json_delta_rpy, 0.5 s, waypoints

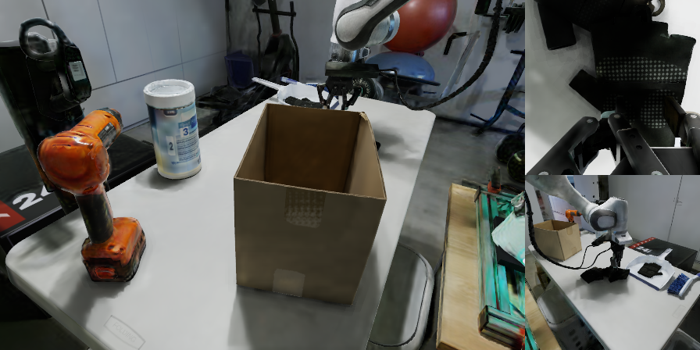R 550 -183 53, -2 1 -100, 91 41 -1, 42. Camera 305 753 434, 39 -73 -56, -87 -49 3

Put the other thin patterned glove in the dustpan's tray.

{"arm": {"position": {"x": 3.8, "y": -3.5, "z": -45.3}, "rotation": {"roll": -0.9, "pitch": -1.0, "yaw": 1.0}}}
